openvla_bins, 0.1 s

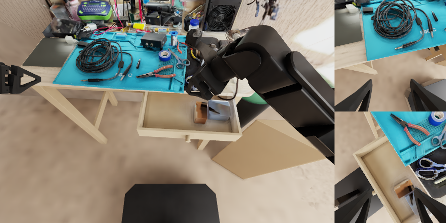R 82 -78 411, -41 17 89, 58 -70 41, 68. L -398 -99 424, 20 -19 96, 95 26 -14, 59. Base. Camera 464, 0 -50 -87

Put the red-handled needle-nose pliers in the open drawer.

128 128 128 128 128 128 177 128 128 128 128 128 128 152 131 126 128
